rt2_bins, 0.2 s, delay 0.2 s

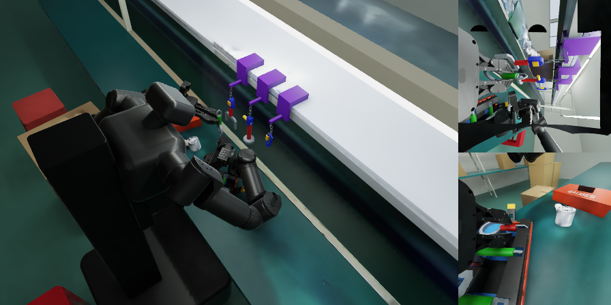R 162 90 42, -42 52 -74, 45 -59 -67, 26. L 357 167 220, 50 -85 -18, -86 -50 -1, 18. Camera -234 -789 1292, 37 54 -76, 82 -57 -1

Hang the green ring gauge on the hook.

0 147 108 152 147 118 126 168 128 128 128 128 128 128 255
